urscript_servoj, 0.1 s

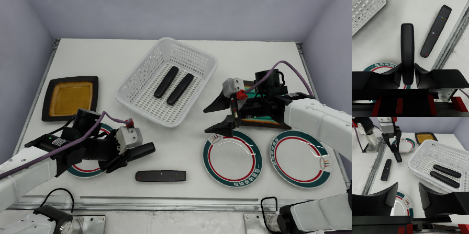R joints 10 91 51 -17 -72 -56, 289 -101 147, 0 96 -26, 100 0 0, 61. L joints -21 69 32 -26 28 40, 202 162 62, 20 -58 -79, -93 -37 3, 35. Camera 1 5 707, 47 -1 -88, -2 -100 1
servoj([0.1681, 1.5830, 0.8890, -0.2937, -1.2537, -0.9782]) # right
rq_move(74) # right
servoj([-0.3665, 1.2061, 0.5577, -0.4534, 0.4811, 0.6943]) # left
rq_move(150) # left

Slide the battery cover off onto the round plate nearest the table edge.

servoj([0.2833, 1.4974, 0.7470, 0.0867, -1.1443, -0.6664]) # right
rq_move(73) # right
servoj([-0.4547, 1.3562, 0.7102, -0.4440, 0.5426, 0.7941]) # left
rq_move(255) # left
